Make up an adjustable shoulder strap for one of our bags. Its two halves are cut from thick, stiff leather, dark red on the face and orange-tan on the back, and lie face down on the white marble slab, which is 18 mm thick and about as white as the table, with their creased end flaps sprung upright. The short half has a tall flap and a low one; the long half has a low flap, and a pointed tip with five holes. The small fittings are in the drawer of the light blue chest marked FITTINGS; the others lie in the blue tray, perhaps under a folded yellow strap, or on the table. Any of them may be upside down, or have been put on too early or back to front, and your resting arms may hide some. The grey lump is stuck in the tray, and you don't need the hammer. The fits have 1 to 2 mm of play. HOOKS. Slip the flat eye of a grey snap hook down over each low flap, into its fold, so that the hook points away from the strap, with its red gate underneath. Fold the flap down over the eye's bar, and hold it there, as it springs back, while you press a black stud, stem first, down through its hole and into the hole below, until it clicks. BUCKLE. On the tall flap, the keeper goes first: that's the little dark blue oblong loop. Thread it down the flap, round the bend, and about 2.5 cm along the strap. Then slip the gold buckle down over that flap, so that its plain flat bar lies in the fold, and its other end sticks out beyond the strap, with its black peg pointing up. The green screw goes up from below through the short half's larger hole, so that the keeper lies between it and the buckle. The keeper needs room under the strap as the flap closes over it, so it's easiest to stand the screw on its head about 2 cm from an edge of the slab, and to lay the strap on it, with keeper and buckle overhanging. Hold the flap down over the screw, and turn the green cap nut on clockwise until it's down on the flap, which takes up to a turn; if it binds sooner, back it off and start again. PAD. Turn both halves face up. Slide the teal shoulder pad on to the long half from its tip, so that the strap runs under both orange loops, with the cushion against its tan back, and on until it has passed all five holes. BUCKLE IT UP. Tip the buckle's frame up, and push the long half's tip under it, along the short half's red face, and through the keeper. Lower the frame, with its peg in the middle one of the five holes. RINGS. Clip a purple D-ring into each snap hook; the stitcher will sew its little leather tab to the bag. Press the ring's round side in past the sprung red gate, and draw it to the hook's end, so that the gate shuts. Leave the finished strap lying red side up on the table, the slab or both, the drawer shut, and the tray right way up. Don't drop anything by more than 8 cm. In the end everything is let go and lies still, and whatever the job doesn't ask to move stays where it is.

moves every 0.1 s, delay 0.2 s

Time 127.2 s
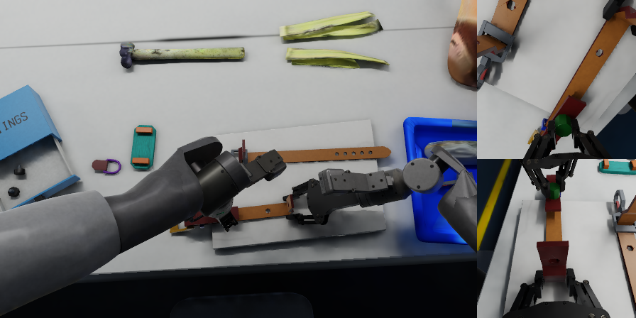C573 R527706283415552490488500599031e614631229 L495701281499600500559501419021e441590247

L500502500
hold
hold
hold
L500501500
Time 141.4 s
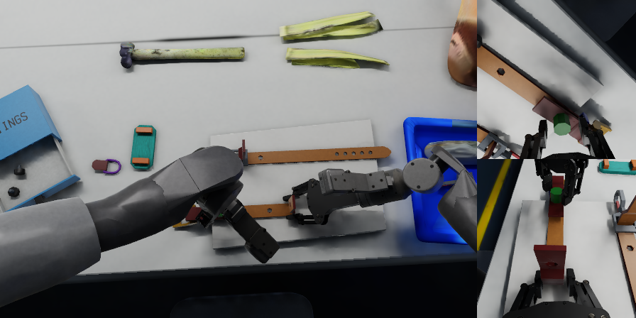C573 R527706283415552490488500599031e614631229 L495702281502600499430500428043e434597247

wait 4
L500501501502498502489
L501502502504497504489
L501502500503498502469
L501501500501500501475
L499500501500500500485
L499500501500500500489
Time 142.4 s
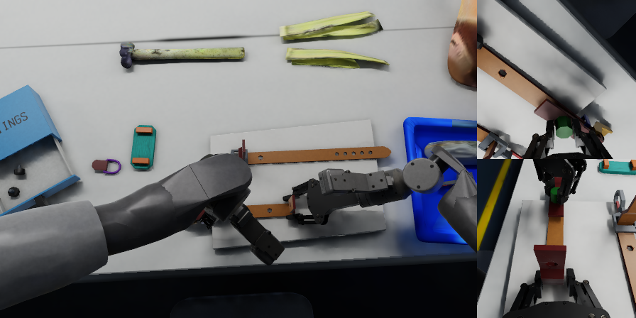C573 R527706283415552490488500599031e614631229 L496703281499600502432501427023e435597247

L499500501501499500489
L499500501501500501489
L499499500
hold
hold
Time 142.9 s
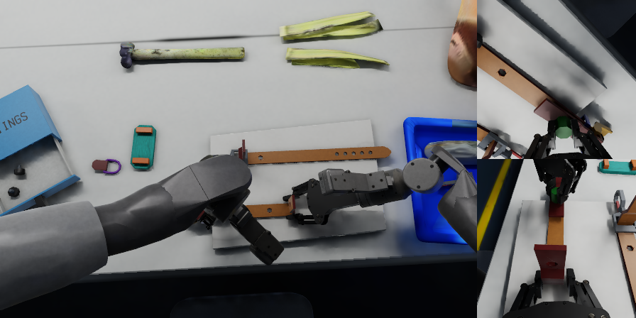C573 R527706283415552490488500599031e614631229 L495703282499600503432501427021e435597247

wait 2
L500502500500508500490
L500503500500516500490
L500502499500519500490
L500501499500520500490
L500501499500520500490
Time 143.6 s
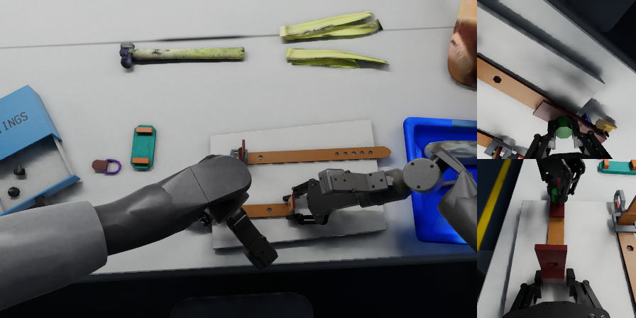C573 R527706283415552490488500599031e614631229 L495704282499600503422501438021e435596247

L500501499499520500490
L500501499499519500490
L500502499500519500490
L499502499500520500490
L499502499500520500490
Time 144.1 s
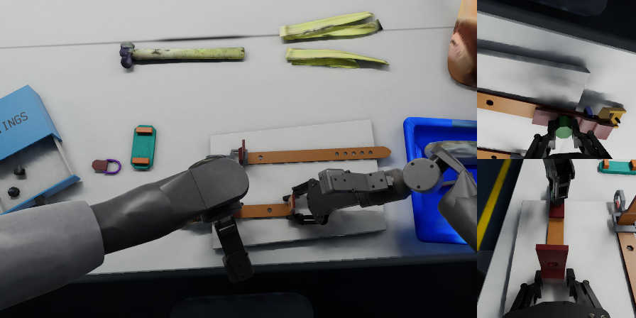C573 R527706283415552490488500599031e614631229 L495704282500600503405501470021e435594247

L500501498500519500490e494505500
L500501498499519500490e493507500
L500502497499519499490
L501502499499519499490
L500501498499519500490
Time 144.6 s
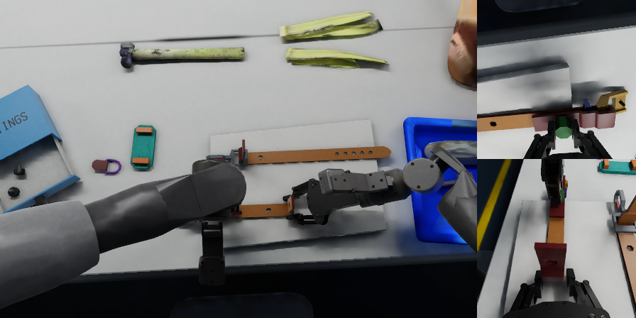C573 R527706283415552490488500599031e614631229 L494704282500600503400500506021e434595247

L500501499499520500490
L500502499499520500490
L500502499500519500490
L500502498500519499490
L500502497499519499490e493509500
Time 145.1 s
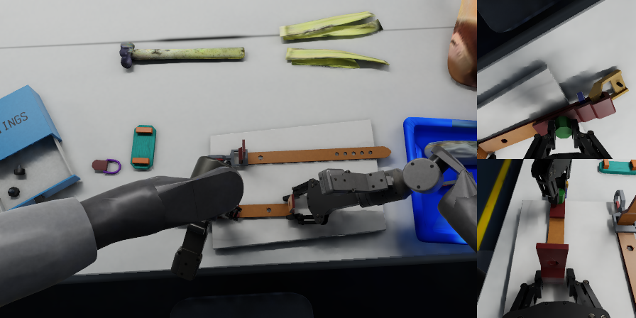C573 R527706283415552490488500599031e614631229 L494704282501600503409500542021e433595247

L500502497498519500490
L501502497498518500490
L501502498499518499490
L501502497499519499490
L501502497499519499490e503496500
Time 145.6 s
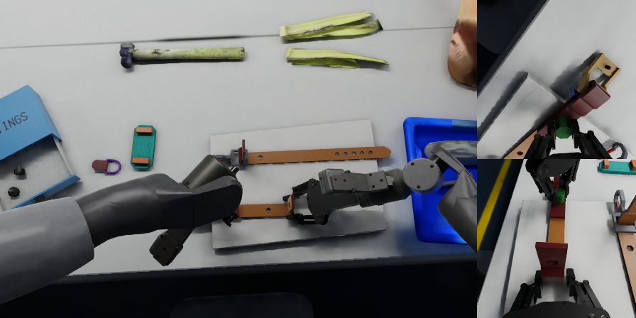C573 R527706283415552490488500599031e614631229 L493704282502600502430500571021e432598247

L501502497498519500490e508488500
L499501498499519501490
L499501498499519500490
L499502498499519500490e512484499
L499502498500519501490e514483499
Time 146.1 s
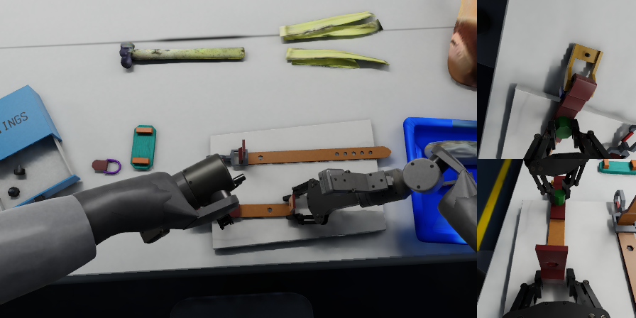C573 R527706283415552490488500599031e614631229 L494704283503600501459501591021e433597247

L497501498500520501490
L498501498499520501490
L498502498499519501490
L499502499500519501490e500502501
L498501499500519500490e496506501
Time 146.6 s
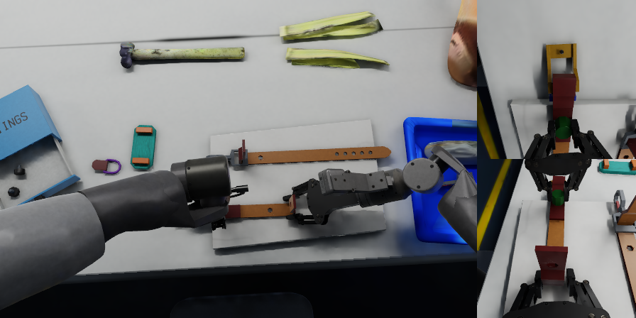C573 R527706283415552490488500599031e614631229 L494704283503600499494501600021e438591247

L500502497499519499490
L500502498499519500490
L499501499499519501490
L499501498499520501490e499504501
L499501498499520500490e498505501
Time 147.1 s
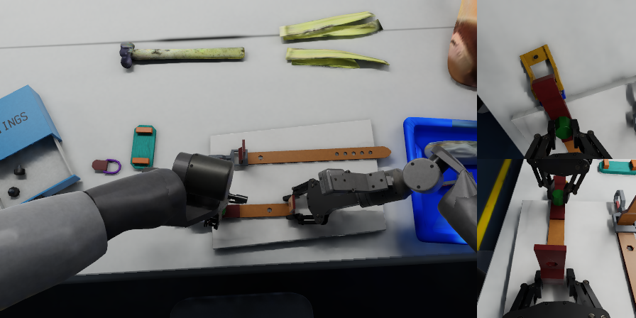C573 R527706283415552490488500599031e614631229 L494704283503600499530500595021e439590247

L501502498499518499490
L500501499500519500490
L499501499500511501490
L499501498499503501490
L499501498
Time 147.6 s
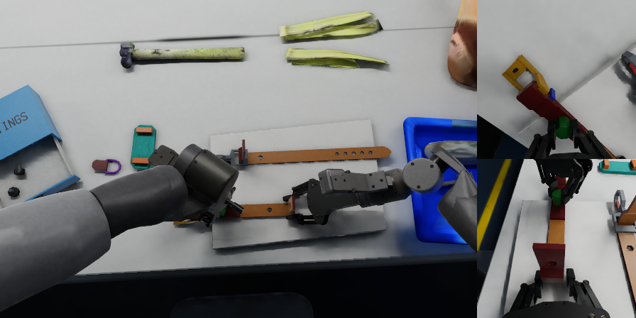C573 R527706283415552490488500599031e614631229 L494704284502600498560500580021e440590247

L499501498
L499501498
L499501499
L500501499
hold
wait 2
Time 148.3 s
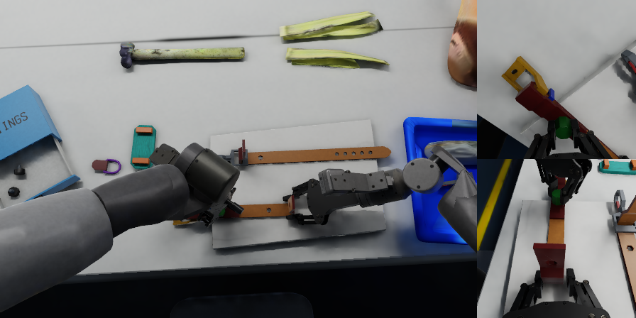C573 R527706283415552490488500599031e614631229 L494704283501600498561501579021e441590247

L500501499500500500514
L500501499500500500514
L500500500500500500511
hold
hold
hold
